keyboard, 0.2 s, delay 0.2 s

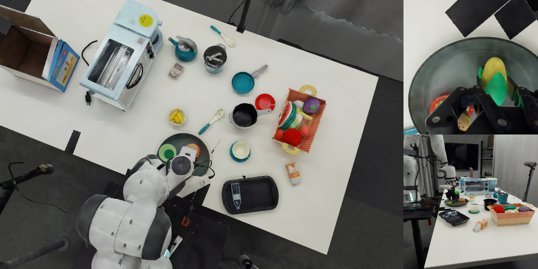R -77 1356 67, -2 100 -1, -89 -2 -46, 42. Camera 1395, 0 98 17, 100 0 0

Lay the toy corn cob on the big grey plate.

> r1 z36
